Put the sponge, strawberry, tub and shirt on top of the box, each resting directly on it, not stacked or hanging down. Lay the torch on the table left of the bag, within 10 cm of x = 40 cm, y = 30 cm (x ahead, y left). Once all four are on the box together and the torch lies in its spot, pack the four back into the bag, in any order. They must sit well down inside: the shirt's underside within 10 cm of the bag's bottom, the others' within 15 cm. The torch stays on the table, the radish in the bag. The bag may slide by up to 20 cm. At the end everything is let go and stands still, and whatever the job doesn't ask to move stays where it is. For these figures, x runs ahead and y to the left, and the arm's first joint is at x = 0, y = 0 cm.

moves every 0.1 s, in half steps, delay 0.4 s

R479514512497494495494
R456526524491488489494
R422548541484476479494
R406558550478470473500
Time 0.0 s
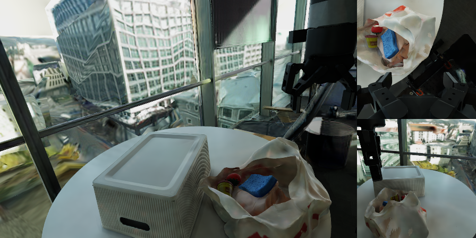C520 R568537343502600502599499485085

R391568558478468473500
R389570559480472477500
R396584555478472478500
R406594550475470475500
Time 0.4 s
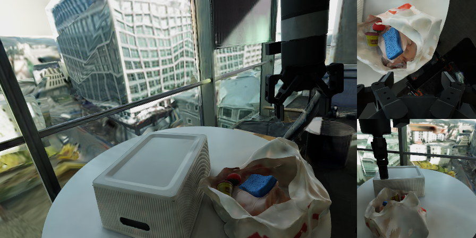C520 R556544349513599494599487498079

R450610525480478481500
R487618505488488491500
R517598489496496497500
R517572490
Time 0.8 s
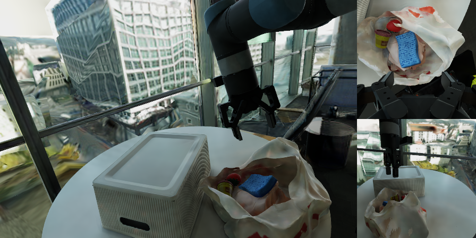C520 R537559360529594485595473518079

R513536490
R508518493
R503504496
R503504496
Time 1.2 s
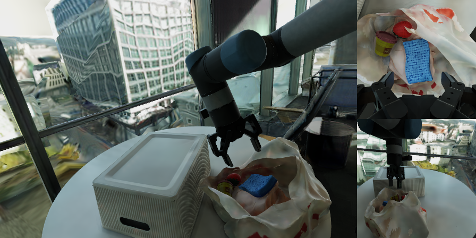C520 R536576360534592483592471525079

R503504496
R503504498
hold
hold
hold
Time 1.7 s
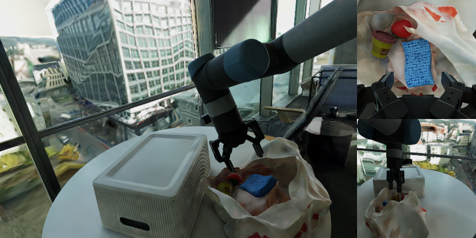C520 R537578360534592482592471525079

hold
R507518496497500499500
R513536495
R520556491
R525560491
R522552490
R517540493
R510532494
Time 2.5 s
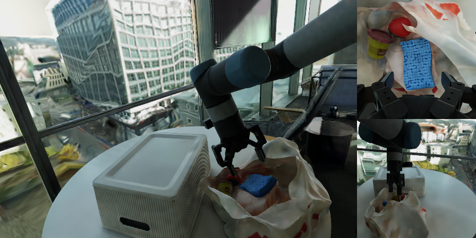C520 R539584359535592481592470526079

R510530494
R507518496
R504506500
R501500502500498500460
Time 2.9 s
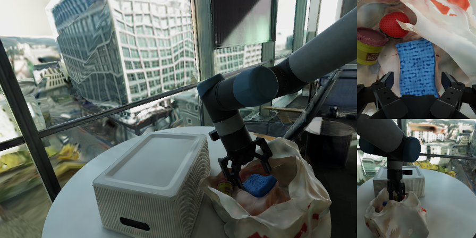C520 R543592357535592481592470526079

R501500502500498500460
R498500501500500500460
R498498501500500500460
R498498501500500500460
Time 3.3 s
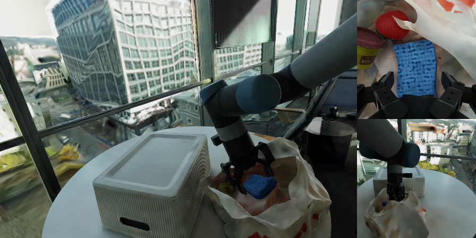C520 R544594356535592481592470526077

R498498501500500500460
R498500501502500499460
hold
hold
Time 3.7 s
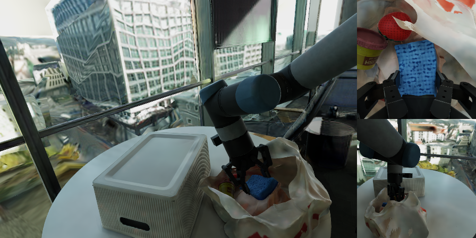C520 R544594356535592481592470526056

hold
hold
hold
hold
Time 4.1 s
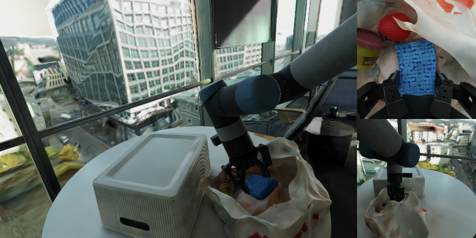C520 R543594357535592482592470526056

hold
hold
hold
hold
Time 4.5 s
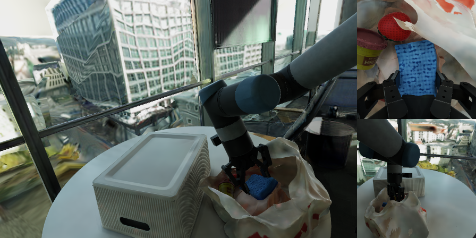C520 R543594356535592482592470526056

hold
hold
R491474505
R481448511
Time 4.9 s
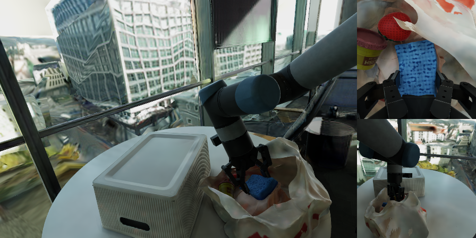C520 R543594356535592482592470526056

R462408523
R450388530
R429384549499490510490
R417396560496478521490
R400430579494466531490
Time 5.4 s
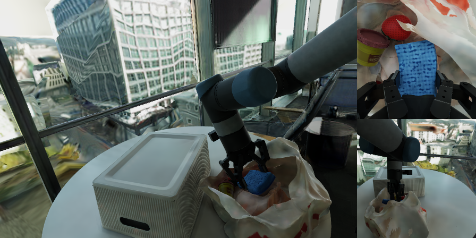C520 R540587358536591481592469526056

R393454587493460536490
R389480596496454539490
R391484600500450541490
R392494601504448541490
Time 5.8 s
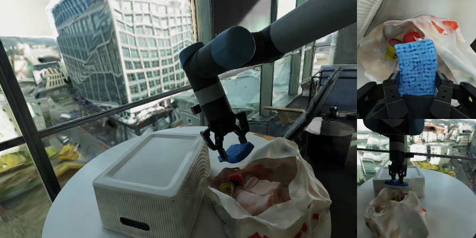C520 R526568369528594483591480537056

R391496604507446542490
R392500606509448541490
R393498608509448541490
R399498599507452537490
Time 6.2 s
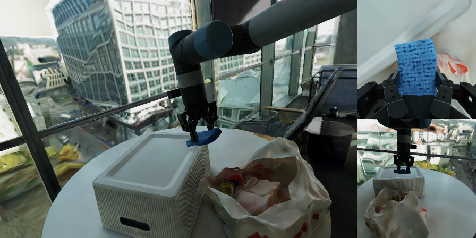C520 R505565387508599488577501563056

R407498593508454535490
R430500568505466525490
R450500550503476519490
R479500523500490509490
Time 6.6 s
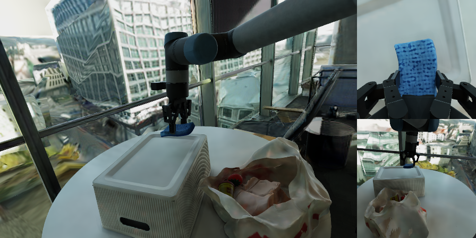C520 R486565405486599492550514585056

R493500513500496504490
R504500503
hold
hold
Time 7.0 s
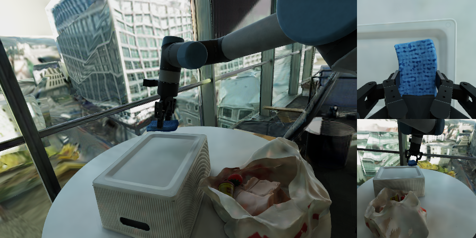C520 R475565415474596491533517593056

hold
hold
hold
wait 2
R494518501
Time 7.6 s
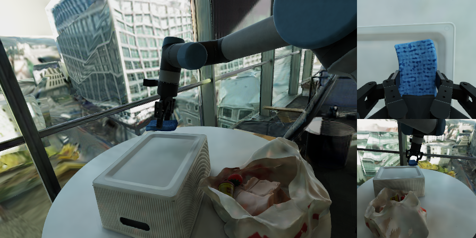C520 R476565415474596491533518593056

R489538501
R485552502
R486552499
R486544499
R489538497
R490534499
R491534496
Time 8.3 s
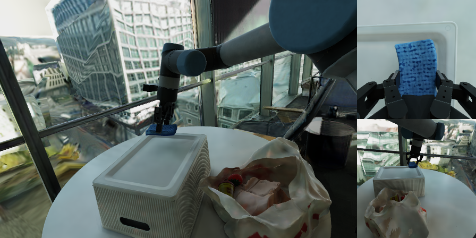C520 R474572416474596491533517593056

R492524498
R495514496
R496506497500500500518
R498506497500500500518
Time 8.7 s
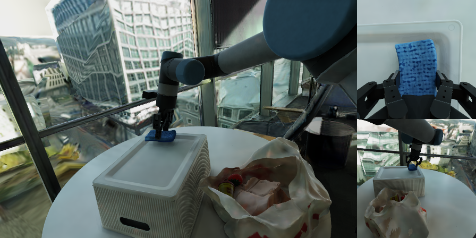C520 R472577416474596491533517593055

R497504499500500500518
R499502498500500500512
hold
hold
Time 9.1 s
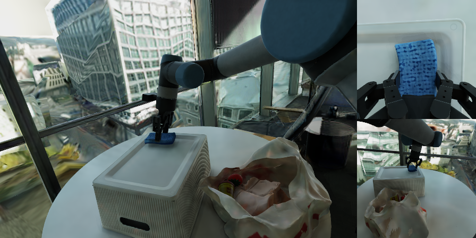C520 R472579416474596491533517593061

hold
hold
hold
hold
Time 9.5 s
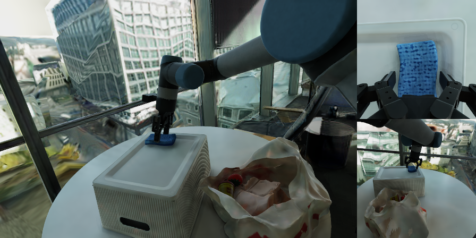C520 R472579416474596491533518593073

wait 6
R499472498
R501446497
R520422478498516497490
R539420460496530493490
R570442429492556486491
R586470411490572483500
R599492397488584479500
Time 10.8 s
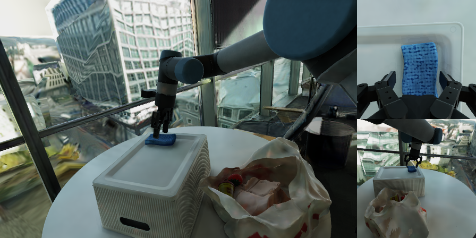C520 R472572415474596491534518592072

R599496397489582481500
R599502397492578482500
R600504399496576484500
R600510399497576483500
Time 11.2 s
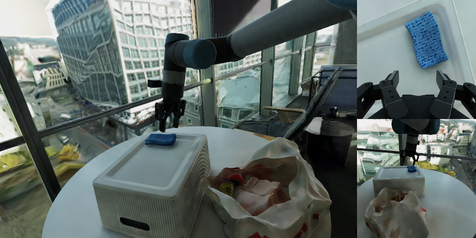C520 R486564400481598495570517569063

R600512399498576485500
R592534406498578485500
R585554414498578485500
R560584439500556488500
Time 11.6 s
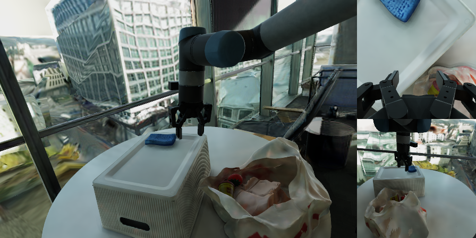C520 R504565381490600498596510526063

R541600459501532493500
R518590483501512497500
R510570492499508498500
R503538501
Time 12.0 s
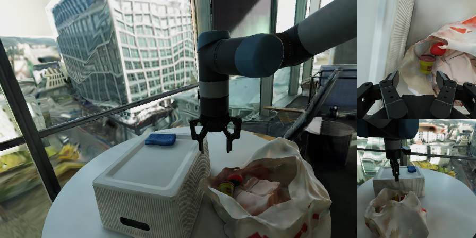C520 R519573365499600500598501479063

R503520501
R503506501
R503506501
R503506501
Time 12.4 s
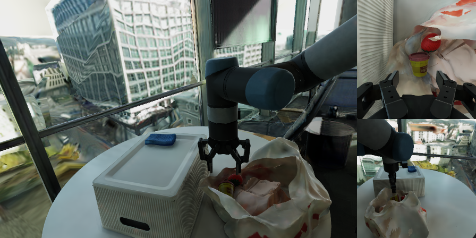C520 R521586363500600501596500474063

R503504501
hold
hold
hold
hold
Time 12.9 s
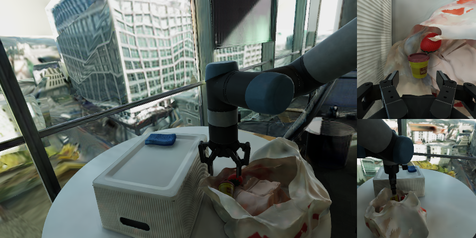C520 R522587363500600501596500474063

R503520498500498500500
R505540497500496500500
R504562495
R503568496
R502560499
R502546499
R500536500
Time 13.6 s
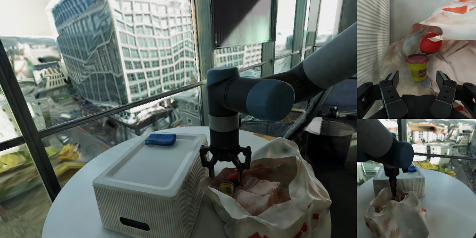C520 R522593363500600500597500475063

R501534497
R499520498
R501508497
R500500500500498500460
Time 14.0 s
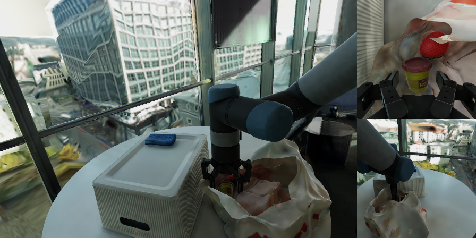C520 R523602363500600500597500475063

R500500500500498500460
R500500500500498500460
R500500500500500500460
R500500500500500500460
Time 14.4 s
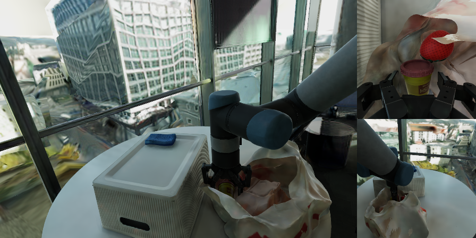C520 R523605362501600500597500476061

R500500500500500500460
R500500500500500500460
hold
hold
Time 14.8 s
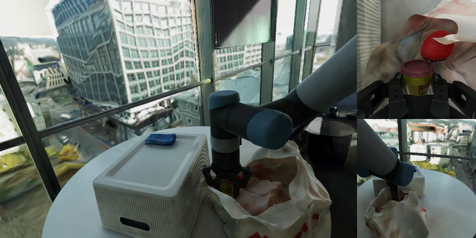C520 R523605362501600500597500476041

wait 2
R500474500
R500450500
R498410501
R498390501
R497378504
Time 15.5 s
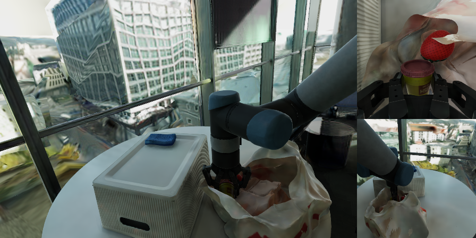C520 R523604362501600500597499476041

R498386501
R498412501
R498434501
R498466501
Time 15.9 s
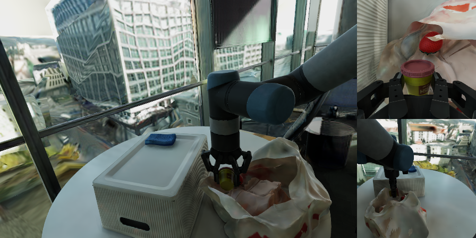C520 R523587362501600500597499476041

R498480501
R498494501
R498494501
R498494501
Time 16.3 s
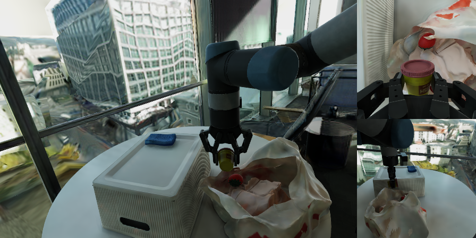C520 R523574362501600500597499476041

R498494501
R498496501
hold
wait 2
R488486523500480500490
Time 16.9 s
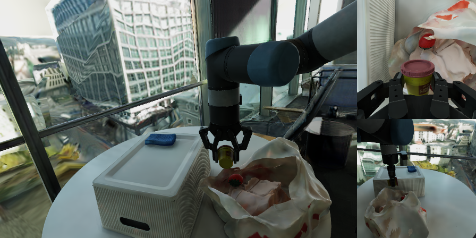C520 R523574362501600500597499476041

R473474547500460500490
R453462581500432500490
R441464597500420500490
R438472603500410500490
R441484597500412500490
R443494596499410498490
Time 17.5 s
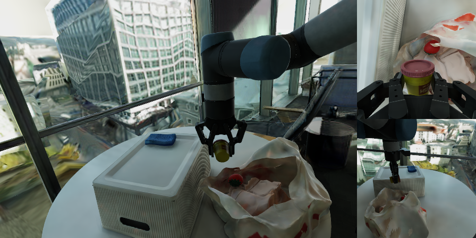C520 R518569369500600501600500497041

R442500598499410498490
R442506598497410499490
R443510596497412499490
R452528582497428499490
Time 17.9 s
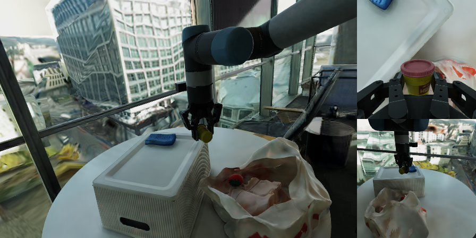C520 R507564388500600501586500551041

R460546568500442500490
R480560534500472500490
R492564514500488500490
R500556500
